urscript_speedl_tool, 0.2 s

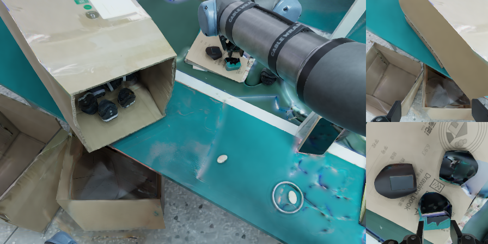R 191 686 627, 0 100 0, 99 0 16, 36. L -393 336 247, -5 88 47, 100 2 6, 88. Camera 756, 2 88 47, 100 -3 0

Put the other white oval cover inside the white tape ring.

speedl(in_tool([-0.052, -0.049, -0.006, 0.00, 0.00, 0.20]), a=5) # right
rq_move(150) # right
speedl(in_tool([0.000, 0.000, 0.000, 0.00, 0.00, 0.00]), a=5) # left
rq_move(0) # left
